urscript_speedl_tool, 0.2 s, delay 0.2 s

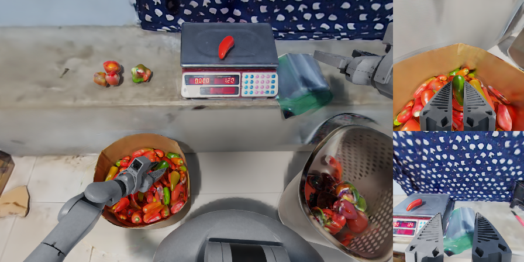R 388 432 461, -6 52 85, 100 2 6, 101. L -155 877 277, 38 76 52, 80 0 -60, 33. Base. Camera 1117, 0 89 46, 100 0 0

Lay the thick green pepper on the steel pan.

speedl(in_tool([0.000, 0.000, 0.000, 0.00, 0.00, 0.00]), a=5) # right
rq_move(38) # right
speedl(in_tool([0.154, 0.000, -0.093, 0.00, 0.05, -0.04]), a=5) # left
rq_move(194) # left
set_base([0.000, 0.000, 0.00])
